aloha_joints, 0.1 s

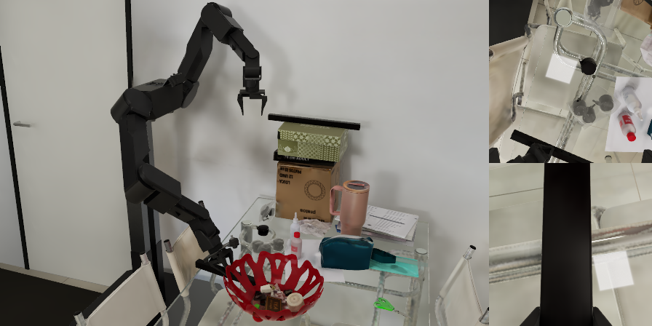R joints -47 46 97 -82 -107 -41 -4, 444 -339 21, 58 -11 -80, -19 -98 0, 25. L joints -28 -174 18 102 -51 36 41, 375 111 493, 1 -1 -100, 95 31 1, 74. Camera 975 -1678 961, -31 89 -34, 94 33 0
[-0.497, -3.033, 0.321, 1.786, -0.882, 0.625, 0.724, 0.74, -0.819, 0.810, 1.688, -1.428, -1.863, -0.712, -0.077, 0.25]

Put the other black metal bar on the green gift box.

[-0.500, -3.036, 0.319, 1.786, -0.872, 0.632, 0.733, 0.75, -0.821, 0.811, 1.690, -1.437, -1.861, -0.715, -0.077, 0.00]
